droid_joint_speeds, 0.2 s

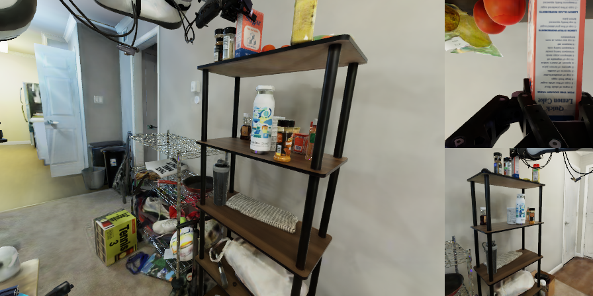R joints -12 13 20 -61 -36 144 32, 787 24 488, 94 -20 -28, 20 98 0, 36. Camera 217 -462 167, 67 71 -22, 73 -68 4

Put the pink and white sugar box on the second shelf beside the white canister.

[0.08, 0.10, 0.00, 0.28, 0.03, -0.20, -0.11, 1.00]
